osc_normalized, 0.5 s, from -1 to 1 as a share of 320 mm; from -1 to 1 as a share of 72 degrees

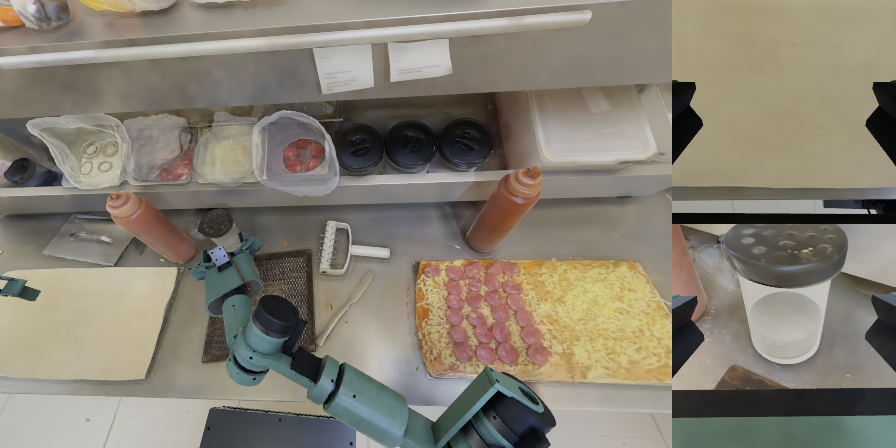R 554 45 87, 74 52 -43, 57 -82 0, 75. L 407 457 107, 0 1 -100, 2 -100 -1, 75. Camera 290 -275 624, 52 10 -85, 7 -99 -8

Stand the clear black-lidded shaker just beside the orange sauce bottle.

[0.044, 0.024, -0.067, 0.000, 0.000, 0.000, -1.00, 0.000, 0.000, 0.000, 0.000, 0.000, 0.000, -1.00]
